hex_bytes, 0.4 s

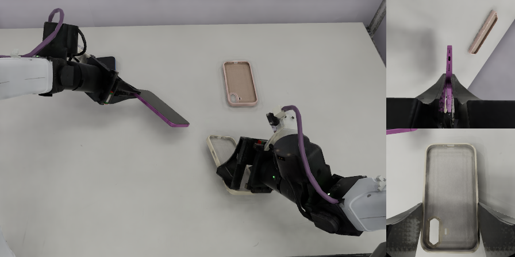R 103 655 364, -48 51 72, 85 47 23, 75. L -130 623 547, 54 67 51, 46 -74 49, 8. Camera 707, 1 81 58, 100 -2 0

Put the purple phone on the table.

8F59EA7B35DB8E67194C59166D97A38558E679CFFF
